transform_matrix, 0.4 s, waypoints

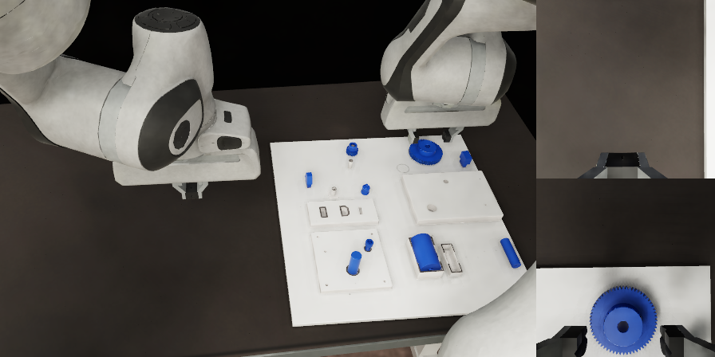R 557 -387 51, -1 -1 -100, -6 -100 1, 52. L 409 56 129, 0 0 -100, -6 -100 0, 0. Camera -98 27 708, 66 -11 -74, -14 -99 2
right matrix: 0.998 -0.065 -0.008 0.557 -0.065 -0.998 -0.005 -0.387 -0.008 0.006 -1.000 0.051; gripper: 0.052
left matrix: 0.998 -0.058 0.004 0.409 -0.058 -0.998 -0.003 0.056 0.004 0.003 -1.000 0.129; gripper: 0.000

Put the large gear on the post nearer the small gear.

right matrix: 0.999 -0.052 -0.004 0.554 -0.052 -0.999 0.003 -0.387 -0.004 -0.003 -1.000 0.033
left matrix: 0.998 -0.058 0.004 0.409 -0.058 -0.998 -0.003 0.056 0.005 0.003 -1.000 0.129
